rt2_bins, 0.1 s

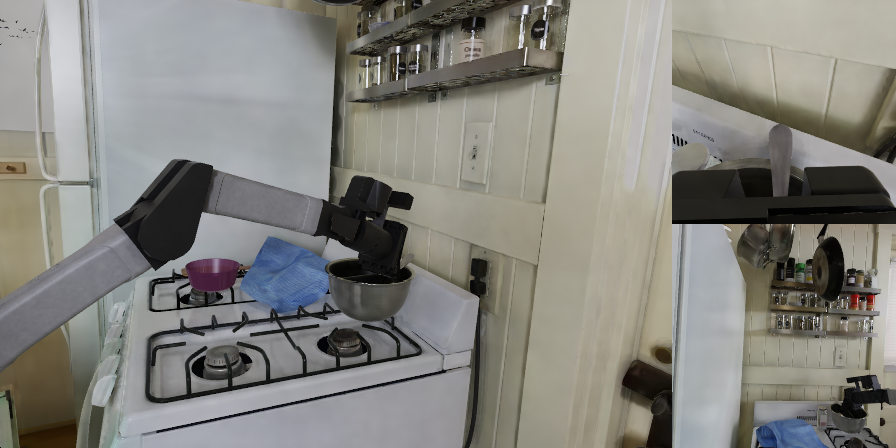R 698 -1 128, 90 21 -39, 22 -98 -3, 11. Camera 83 -547 380, 63 75 -18, 77 -64 4

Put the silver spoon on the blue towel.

0 127 128 128 128 128 128 249
